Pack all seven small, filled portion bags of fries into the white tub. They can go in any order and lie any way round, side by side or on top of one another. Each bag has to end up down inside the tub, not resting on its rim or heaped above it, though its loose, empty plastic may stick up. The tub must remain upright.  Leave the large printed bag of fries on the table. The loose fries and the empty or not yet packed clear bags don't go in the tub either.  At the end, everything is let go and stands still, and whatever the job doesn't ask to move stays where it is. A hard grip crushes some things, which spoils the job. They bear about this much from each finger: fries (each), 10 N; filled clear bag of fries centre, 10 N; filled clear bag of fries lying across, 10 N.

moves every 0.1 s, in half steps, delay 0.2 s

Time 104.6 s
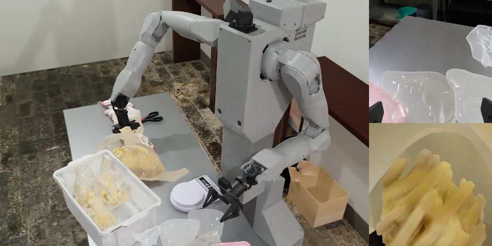C534 R429826688518597484432500427079e470698756 L525785517428537441437501578089e644774622 E458563

R500500500500500500495
R500500500500500500495
R500498500500500500495
R500498500500500500495
R500500500500500500495
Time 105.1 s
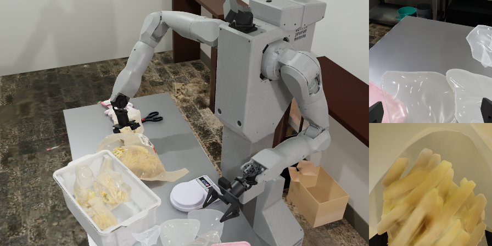C534 R429826688518597484432500427070e470698756 L525785517428537441437501578089e644774622 E458563

R500500500500500500495
R500500500500500500508
hold
R500462500498500498500
R500424500496500494500
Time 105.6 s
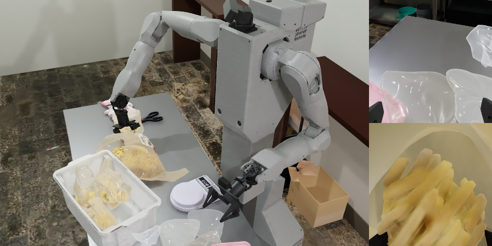C534 R429826688518597484432500427070e470697756 L525785517428537441437501578089e644774622 E458563

R499392486491500490500
R477374479490502493500
R477384449486502493500
R490398424483502489500
R494420424485502491500
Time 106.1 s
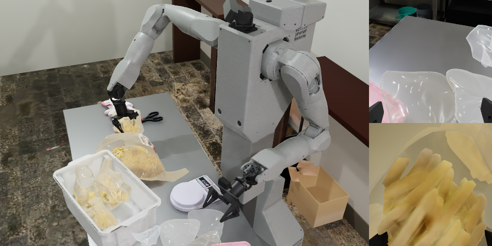C534 R430808684525595479432502427070e472689759 L525785517428537441437501578089e644774622 E458563

R496434426486502493500
R498464458492502496500
R499486482
R500498496
hold
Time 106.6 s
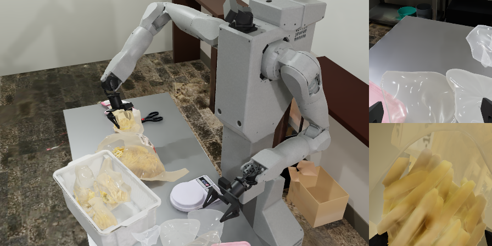C534 R428792671530591470430499428070e471687759 L525785517428537441437501578089e643774622 E458563

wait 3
R498482472492508498500
R499464448486514501500
R498458434484518503500
R496456432484518503500
R494464434486520505500
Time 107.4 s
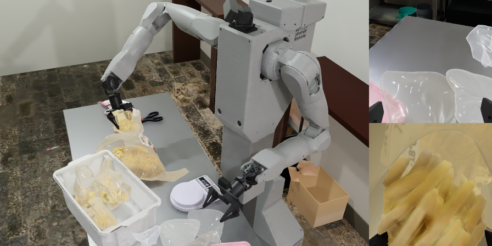C534 R429789664528588463426496433070e471687759 L525785517428537441437501578089e643774622 E458563

R494470434486522507500
R498472432486522509500
R500474430488520509500
R500476428490518509500
R502476424490516507500
